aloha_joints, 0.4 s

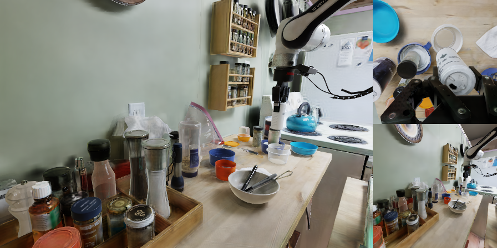R joints -5 -20 -14 -146 -4 126 -16, 400 -130 224, 2 2 -100, 0 100 2, 49. Camera 123 733 334, 67 -72 -21, -73 -68 1
[-0.081, -0.354, -0.240, -2.539, -0.065, 2.206, -0.277, 0.58]

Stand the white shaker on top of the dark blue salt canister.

[-0.120, -0.158, -0.351, -2.222, -0.059, 2.070, -0.446, 0.09]
